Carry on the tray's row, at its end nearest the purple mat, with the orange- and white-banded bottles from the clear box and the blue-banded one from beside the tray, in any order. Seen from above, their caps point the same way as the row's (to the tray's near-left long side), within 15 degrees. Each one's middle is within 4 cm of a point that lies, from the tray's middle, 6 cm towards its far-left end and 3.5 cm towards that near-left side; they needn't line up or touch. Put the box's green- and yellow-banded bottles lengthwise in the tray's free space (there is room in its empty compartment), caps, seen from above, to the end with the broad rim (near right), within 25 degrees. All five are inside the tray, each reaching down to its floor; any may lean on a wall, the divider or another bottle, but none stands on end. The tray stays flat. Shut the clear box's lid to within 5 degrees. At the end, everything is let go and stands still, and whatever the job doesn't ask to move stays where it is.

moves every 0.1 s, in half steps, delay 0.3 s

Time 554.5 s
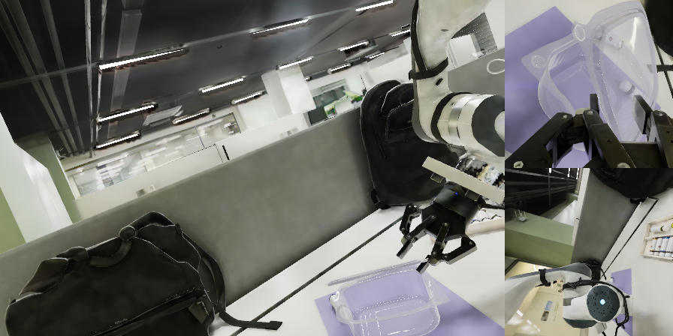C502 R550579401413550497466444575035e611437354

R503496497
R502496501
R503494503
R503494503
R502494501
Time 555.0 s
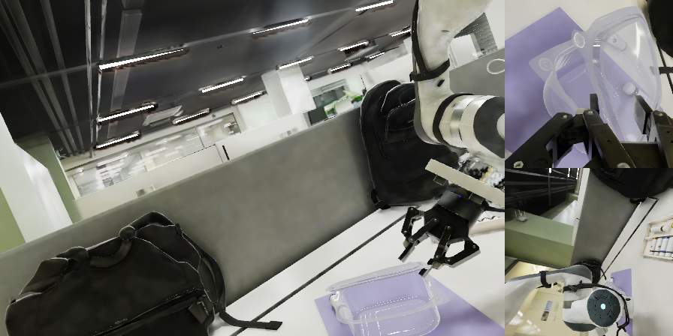C502 R550580399413550497465443574035e610437354

R500494500
R498496499
hold
hold
hold
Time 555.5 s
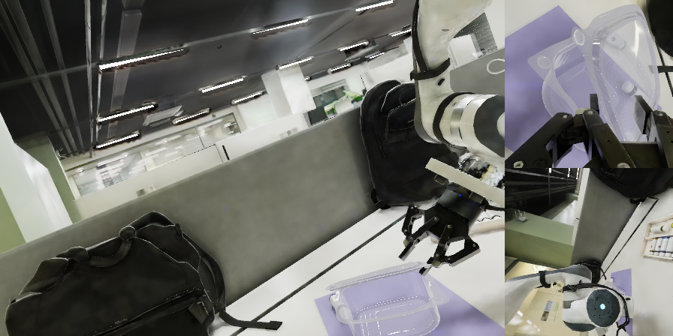C502 R550579399413550498465443574035e610437354

hold
R508500496
R516502493
R526502490
R530500488
R536498488
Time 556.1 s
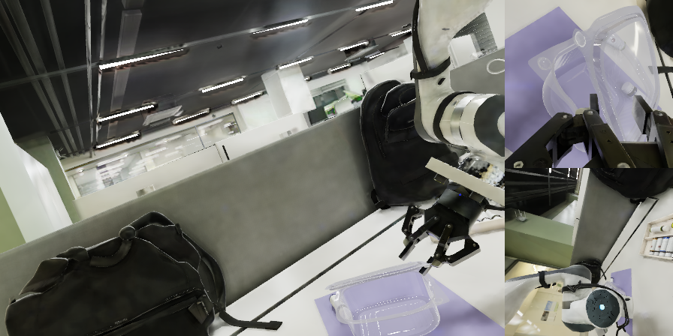C502 R551579399413550498465443574035e610436353

R539494490
R552490493
R565486496499496504500
R571468498501496506500
R572452499501496506500
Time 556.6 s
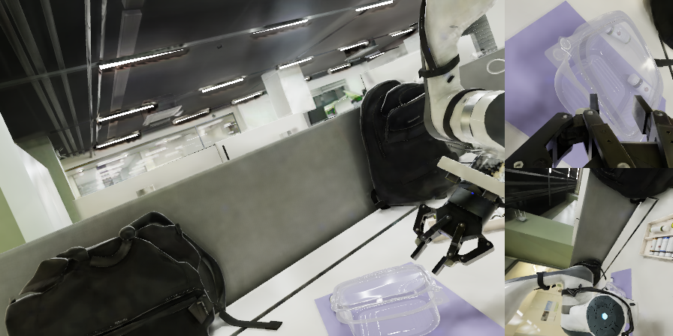C502 R556580398414552499465444575035e612436353

R558436498501496506540
R547424496501496506540
R532430492498496506540
R523440490496496505537
R513460490495496503528
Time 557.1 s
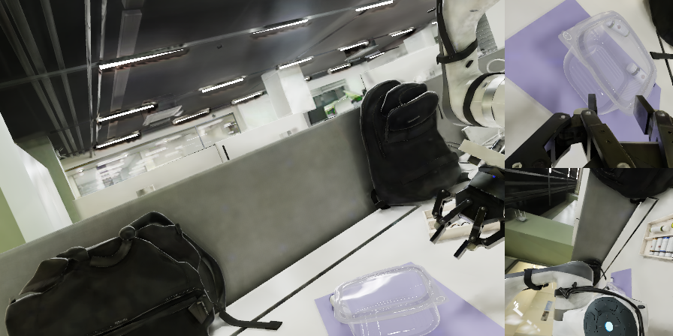C502 R568576399415552500465443574043e617433351

R510478490493498502520
R508488493493498502511
R508496493493498502500
R508496496494498501500
R508496496494498501500
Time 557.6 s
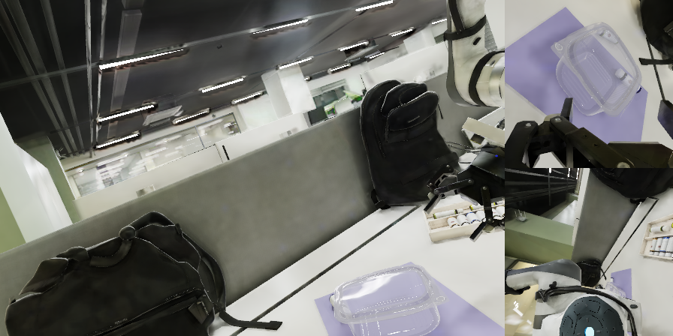C502 R571568398414550500466441573082e622428345

R506494499
R502494501
R499494502
R496498502
R494500501
